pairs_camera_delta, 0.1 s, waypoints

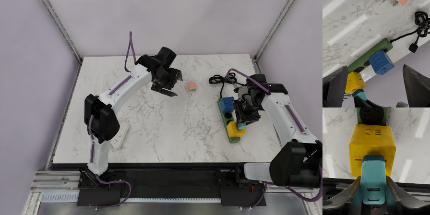R 356 69 788, 1 35 94, 99 -12 3, 27. L 72 -96 827, 32 16 93, 36 -93 3, 68. Camera 855, -3 -50 -87

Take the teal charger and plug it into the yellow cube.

R: position x=-1 y=+19 z=+14 rotation rx=-4.9 ry=-0.3 rz=+0.2 grip=-27 | L: position x=+0 y=-1 z=+0 rotation rx=+0.1 ry=-0.6 rz=+0.0 grip=+1
